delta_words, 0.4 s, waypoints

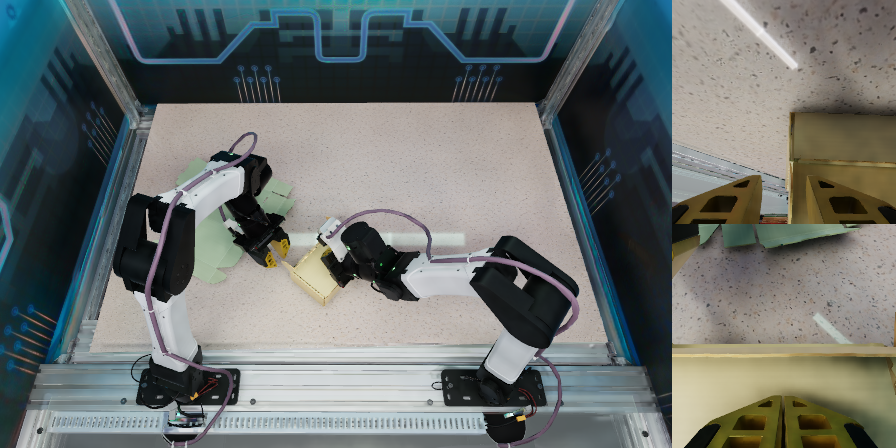R -18 893 438, -59 64 49, 64 0 76, 0. L -129 875 421, 37 86 -36, 64 4 77, 23. Camera 946, 0 86 50, 100 0 0

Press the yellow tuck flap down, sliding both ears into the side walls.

R right 2 down 2 tipnear 1 tipright 1 L left 1 up 8 away 8 tipaway 2 cw 1 tipright 1 open 1
